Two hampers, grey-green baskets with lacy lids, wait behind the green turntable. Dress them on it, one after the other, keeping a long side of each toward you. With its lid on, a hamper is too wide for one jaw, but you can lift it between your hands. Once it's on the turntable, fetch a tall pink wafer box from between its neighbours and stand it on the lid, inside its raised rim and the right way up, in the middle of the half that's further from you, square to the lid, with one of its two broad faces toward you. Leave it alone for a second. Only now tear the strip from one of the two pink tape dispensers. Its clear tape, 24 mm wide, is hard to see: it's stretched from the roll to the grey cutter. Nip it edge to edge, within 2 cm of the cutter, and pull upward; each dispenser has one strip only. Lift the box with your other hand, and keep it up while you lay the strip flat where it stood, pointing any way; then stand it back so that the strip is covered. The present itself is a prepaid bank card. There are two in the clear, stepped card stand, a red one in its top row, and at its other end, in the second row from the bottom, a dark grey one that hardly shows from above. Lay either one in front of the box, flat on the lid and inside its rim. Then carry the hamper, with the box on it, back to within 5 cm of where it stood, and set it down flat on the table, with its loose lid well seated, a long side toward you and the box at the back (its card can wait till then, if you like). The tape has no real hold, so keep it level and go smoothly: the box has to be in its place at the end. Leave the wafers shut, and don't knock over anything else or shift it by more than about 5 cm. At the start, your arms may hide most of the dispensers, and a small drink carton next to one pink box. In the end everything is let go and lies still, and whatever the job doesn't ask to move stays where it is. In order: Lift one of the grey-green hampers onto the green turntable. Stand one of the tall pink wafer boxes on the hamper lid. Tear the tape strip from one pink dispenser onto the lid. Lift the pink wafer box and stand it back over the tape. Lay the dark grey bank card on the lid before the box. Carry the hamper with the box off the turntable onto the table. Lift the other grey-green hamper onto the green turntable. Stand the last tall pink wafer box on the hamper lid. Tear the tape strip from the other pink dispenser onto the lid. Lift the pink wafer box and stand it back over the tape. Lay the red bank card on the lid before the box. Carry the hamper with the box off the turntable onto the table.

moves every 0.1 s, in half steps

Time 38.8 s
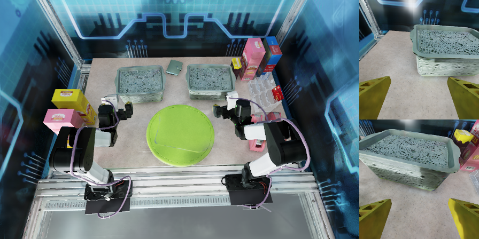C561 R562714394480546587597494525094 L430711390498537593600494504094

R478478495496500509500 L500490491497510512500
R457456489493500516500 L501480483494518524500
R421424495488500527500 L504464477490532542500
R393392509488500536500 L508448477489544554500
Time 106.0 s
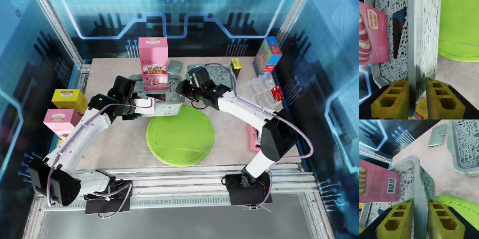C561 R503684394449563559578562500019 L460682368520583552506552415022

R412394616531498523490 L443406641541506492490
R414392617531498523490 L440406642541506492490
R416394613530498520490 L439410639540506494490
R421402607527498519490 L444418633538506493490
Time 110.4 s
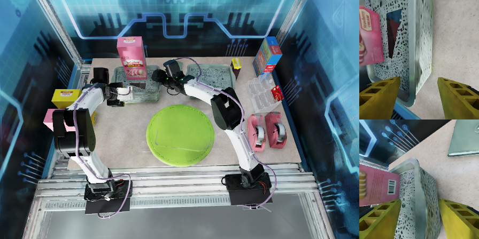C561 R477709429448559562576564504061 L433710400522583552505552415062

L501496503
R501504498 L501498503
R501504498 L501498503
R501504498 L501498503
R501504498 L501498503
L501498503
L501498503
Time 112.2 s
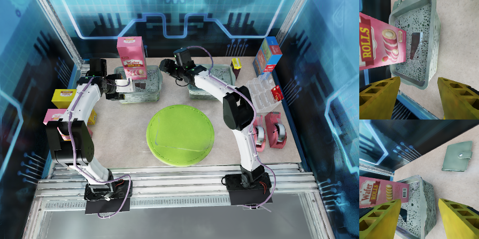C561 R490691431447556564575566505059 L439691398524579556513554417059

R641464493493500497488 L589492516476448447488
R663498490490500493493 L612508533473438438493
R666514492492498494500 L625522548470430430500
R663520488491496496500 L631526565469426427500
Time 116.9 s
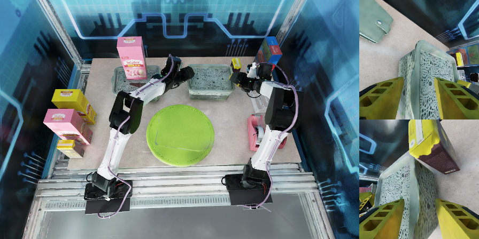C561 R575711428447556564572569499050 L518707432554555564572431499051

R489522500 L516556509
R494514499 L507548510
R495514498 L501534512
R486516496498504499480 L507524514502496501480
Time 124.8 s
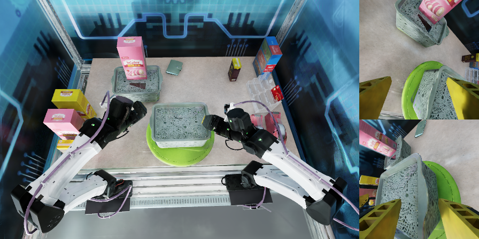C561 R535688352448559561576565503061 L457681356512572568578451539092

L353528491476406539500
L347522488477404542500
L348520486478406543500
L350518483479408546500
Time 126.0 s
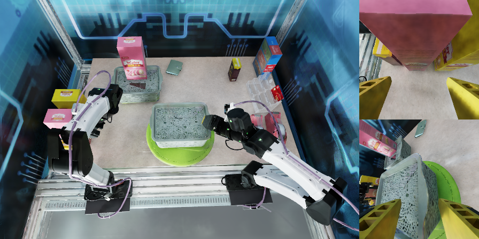C561 R535688352448559562576565503061 L405697353429571502500497600092

L484474491494494517500
L484474491493496516500
L486476492493496515500
L489482491492498514500
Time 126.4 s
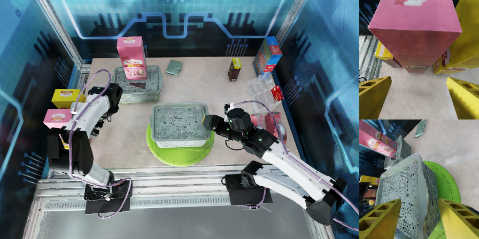C561 R535688352448559562576565503061 L403695353427568501498496600092

L492490488491500509500
L496494489493500506500
L498496495
hold
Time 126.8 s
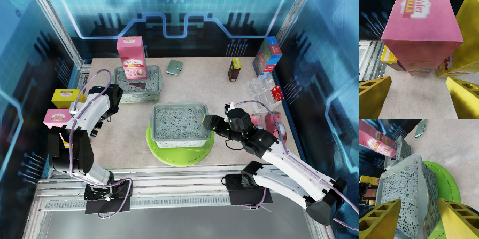C561 R535688352448559562576565503061 L402693352424565498498500600092

hold
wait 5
L490498502499502506500
L479496504499502513500
L456490504498502528500
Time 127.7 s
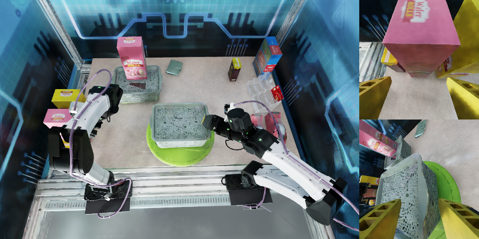C561 R535688352448559562576565503061 L402693352423564499498500600092

L444490503500502535500
L446496502499502532500
L453502503499502530489
L458502505500504529489
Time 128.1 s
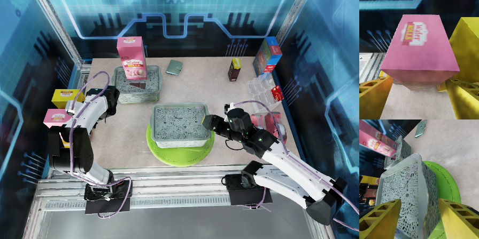C561 R535688352448559562576565503061 L394691352414551498498500600085

L461506504501502527494
L464506501500502524500
L470506504502502521500
L474508504501502518500
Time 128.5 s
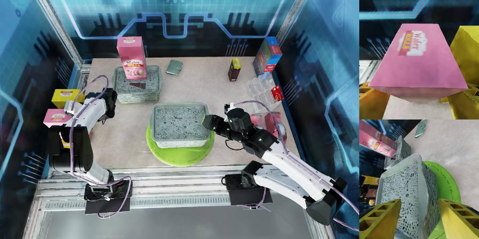C561 R535688352448559562576565503061 L390691352410543498498501600082

L477510503502502516500
L478512501502500516500
L478514499501500513500
L483512499501500512500
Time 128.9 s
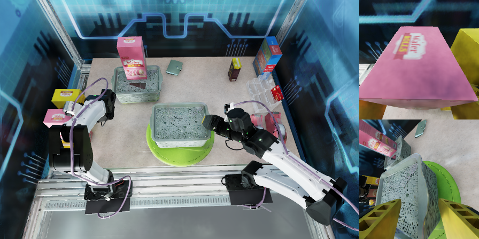C561 R535688352448559562576565503061 L387692352407537499499501600082

L487510499501500507500
L491508500
L492508499
L493508497
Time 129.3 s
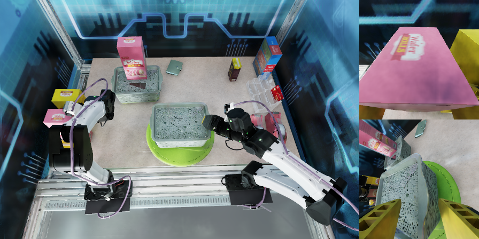C561 R535688352448559562576565503061 L387692353406535499499500600082

L493510497
L495508496
L498504499
hold
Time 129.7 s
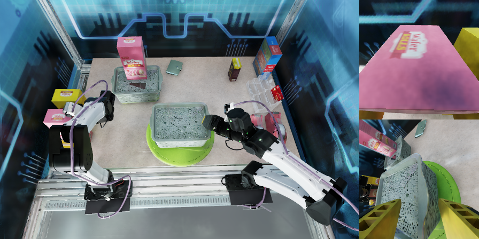C561 R535688352448559562576565503061 L386693352406534499499500600082

hold
hold
hold
hold
R526494510496500494483 L501502498500500500471
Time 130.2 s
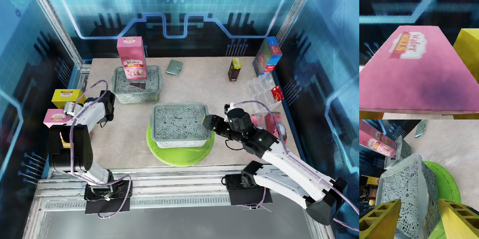C561 R535688352447559561576565503057 L386693352406534499499500600075

R552488517492500490483 L501502498500500500471
R589488527481500478490 L501500498500500500484
R609498525472496470500 L501502498500500500491
R620524521458488461500 L501502498500500500492
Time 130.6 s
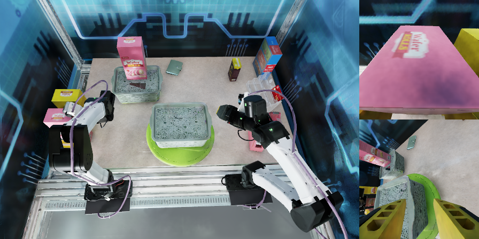C561 R551681361459565564581558493045 L386693352406534499499500600061

R621552515447480456500 L501502498500500500492
R617570509441474456500 L498480499
R616572506440472458500 L498458499500500504490
R617570502442472458500 L498412499501500507490
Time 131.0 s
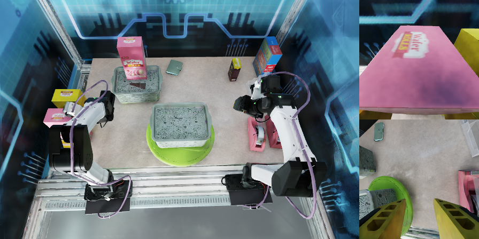C561 R573688369474587542592536483045 L386692352406534499499501600061

R622564502444474459500 L496368498502500510490
R626570498443478457500 L503320497506508511490
R629574490440482458500 L510294487506514511490
R613570478445486462500 L532292468501530513490
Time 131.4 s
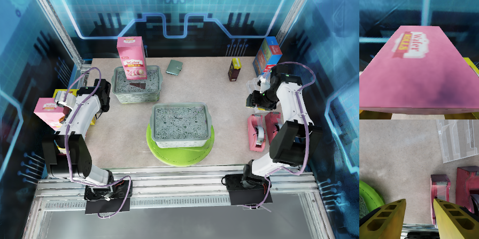C561 R592696376489597521598514485045 L387672354406534503502496600061

R598564467449490468500 L553302460493546515490
R561544462460492477500 L577332456490564513490
R534528463471494487500 L586348455489572510490
R514516465476496494500 L596376467492580507490
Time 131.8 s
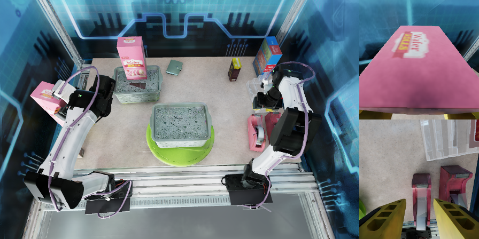C561 R601701376499600510599502488045 L399652351410532530531498595061

R509514467479500497500 L602400478496584505490
R506514468481502498500 L607426491500588500490
R506518468480502500500 L609436501503588497490
R504516471482502501500 L612436513510588493490
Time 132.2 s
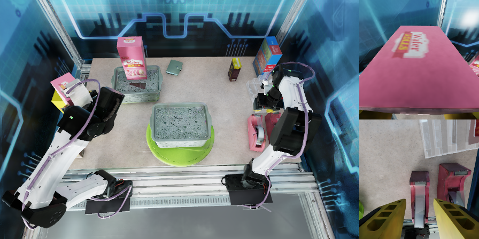C561 R602702374500600505599500489045 L419643348437535569575505566061

R503514479487502501500 L621434524517590488490
R499506487493500501500 L630434532519594487490
R499502493 L642434535522598486490
L652428538524602487490
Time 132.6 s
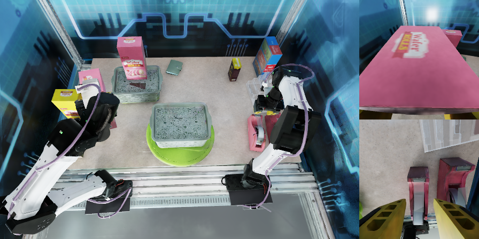C561 R602703372500600501599500489045 L436642351472538588596505528061

L663416538527608484490
L669406534530612483490
L671398529533614480490
L675394526535618481490
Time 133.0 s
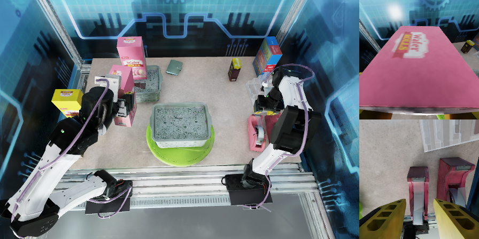C561 R602703372500600501599500489045 L455642357515543589598503482061

L682390520537622482490
L681384512538624480490
L679370502541626477490
L671358490544630471490
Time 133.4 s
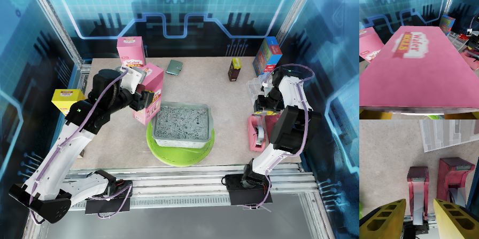C561 R602703372500600501599500489045 L476646364553550569579499439061

L663360479542632471490
L647366472543628469490
L632374465541626468490
L601406456534610469490
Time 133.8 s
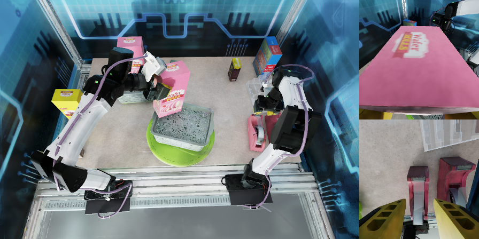C561 R602703371500600500599500489045 L495644368582546533540494408061

L574436452526594472490
L545466448520568476490
L529478454517550477490
L519462458517536477490
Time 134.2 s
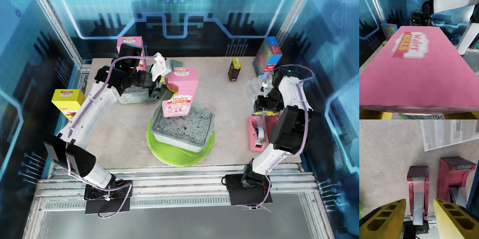C561 R602703371500600500599500489045 L501647366589543513516496401061

L516460465512528479490
L511458470508522482490
L511458472508520482490
L511458472506520481490
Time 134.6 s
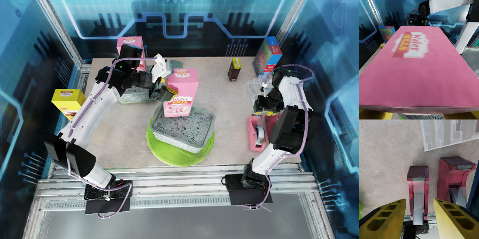C561 R602703371500600500599500489045 L502647365590542511513498401061

L511458472506518481490
L512458473506518483490
L512458474506516483490
L511458476507514485490
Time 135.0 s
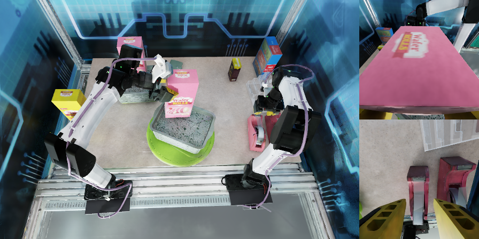C561 R602703371500600500599500489045 L502647364591540507510496401061

L508462482508512486490
L507466485508508488490
L504470491509506491490
L501478492507502494490
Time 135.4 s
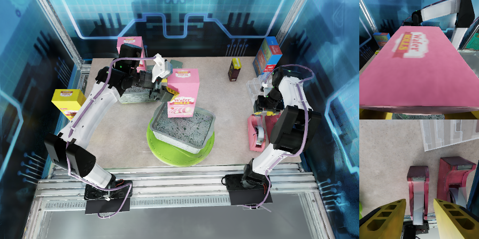C561 R602703371500600500599500489045 L503644362593535504505498400061

L501484494
L499488497
L498496499
hold
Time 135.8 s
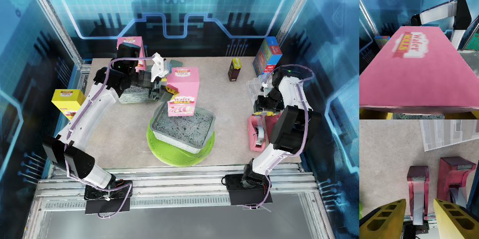C561 R602703371500600500599500489045 L503642362594534504505500400061

hold
L501502503
L498502504
L498502504
L498502504
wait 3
R475482491505490498495
R452466480511480496495
R416442462517464492500
R389428450522452490500
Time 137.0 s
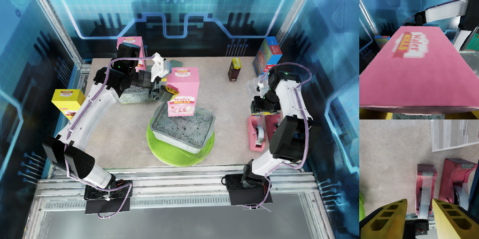C561 R596699369501600507600499496040 L503642362594534504505499400062

R375430433522446490500
R373438416519446491500
R375448407516446490500
R379454404516450490500
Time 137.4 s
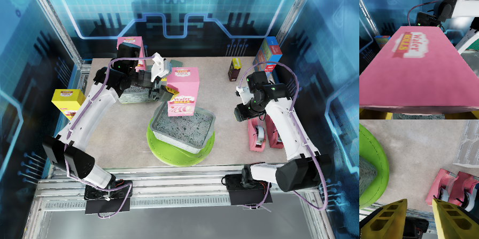C561 R570684357497596528593493535040 L503642362594534505505500400062

R383458405516452490500
R386462407518456490500
R388466412520460489500
R388464419526462490500 L500504500
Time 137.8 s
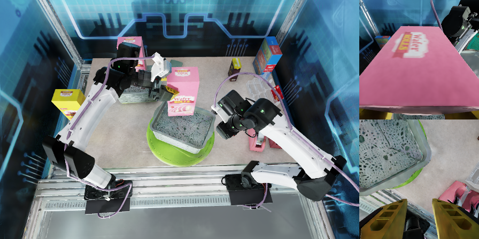C561 R547679339488593534573485566040 L503642362594534505505500400062

R382460431533464491500 L500504500
R375458441536464492500
R376470453536466492500
R382480460539464491500
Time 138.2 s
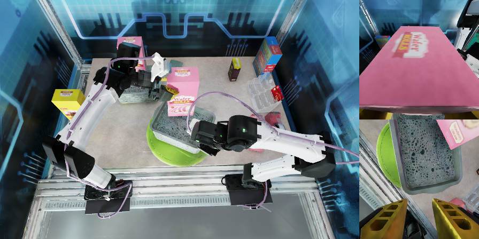C561 R527676325482589541548472583040 L503642362594534505505500400062

R405502477535472496500
R419514490531478503500
R444530503524490506500
R464546508518496504500
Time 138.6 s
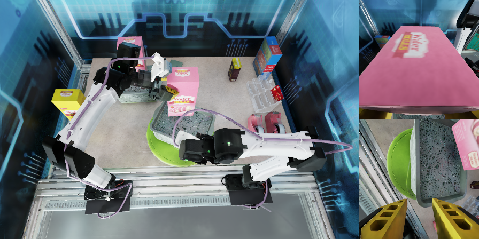C561 R518681322478585548538462585040 L503642362594534505505500400062

R473534507513498501500
R474512508511498505500
R475498506510498507500
R480498506509500504500
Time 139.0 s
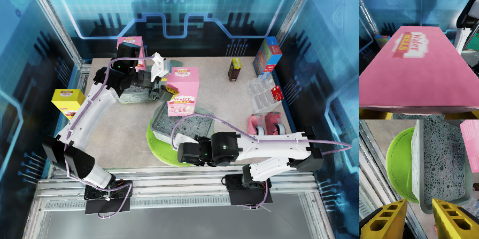C561 R517684322477584549537461584040 L503642362594534505505500400062

R484498506508500501500
R487498505508500501500
R489498506506500501500
R490500502
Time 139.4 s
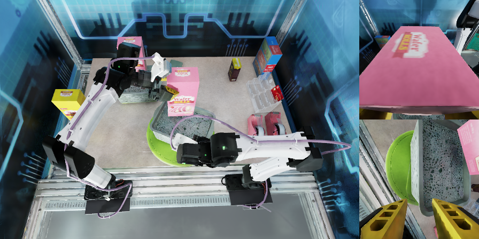C561 R516683323476583551538460583040 L503642362594534505505500400062

R495500502
hold
hold
hold
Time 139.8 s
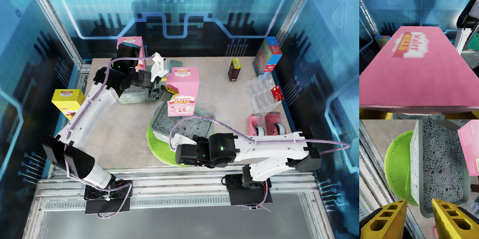C561 R515684323476582552537458583040 L503642362594534505505500400062

hold
R500506504
R500516509
R503528517
R508540521
R510536522
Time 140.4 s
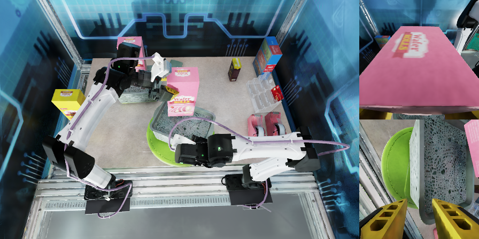C561 R515688325478582553537457583040 L503642362594534505505500400062

R506526516
R503512508498498505480
R504504502498498505480
R504502500498498505489
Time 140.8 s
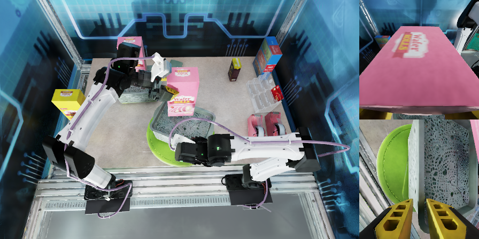C561 R515690326477582553536456582021 L503642362594534505505500400062

R506502501
R507502499
R507502499
R509502500495498502500
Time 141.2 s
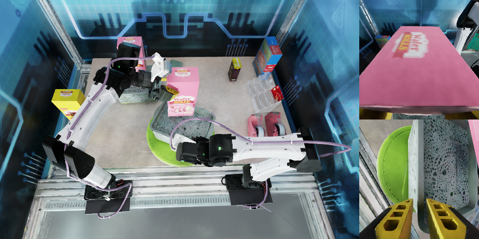C561 R515690326476581553536457583021 L503642362594534505505500400062

R509502500496496500500
R510502502496490500500
R512502503498482499500
R517502506500476500500
